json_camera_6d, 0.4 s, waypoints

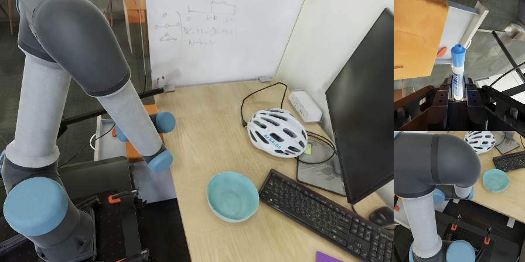R -298 -17 1018, -66 5 75, -73 16 -66, 16. Camera 740, 8 -68 -73
{"arm": {"position": [-0.298, -0.017, 1.018], "rotation": [0.151, 0.986, 0.068, -0.733, 0.157, -0.662], "gripper": 0.016}}

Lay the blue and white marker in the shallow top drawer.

{"arm": {"position": [-0.373, 0.020, 1.094], "rotation": [0.164, 0.981, 0.104, -0.664, 0.188, -0.724], "gripper": 0.000}}
